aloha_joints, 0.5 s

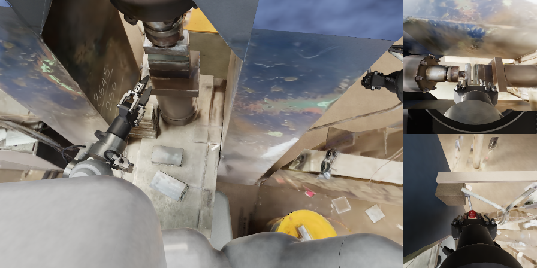R joints -66 -60 -16 102 135 -22 -21, 403 -594 478, 45 -9 -89, -20 -98 0, 32. L joints 59 -64 10 -129 77 20 28, 466 -32 443, 86 -50 -10, -11 1 -99, 50. Camera 73 -137 1192, 31 -3 -95, -9 -100 0
[1.032, -1.117, 0.166, -2.246, 1.345, 0.354, 0.496, 0.56, -1.152, -1.040, -0.273, 1.777, 2.362, -0.385, -0.368, 0.36]

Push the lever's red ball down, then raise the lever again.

[1.032, -1.117, 0.166, -2.246, 1.345, 0.354, 0.496, 0.56, -1.186, -1.082, -0.275, 1.751, 2.373, -0.407, -0.424, 0.23]
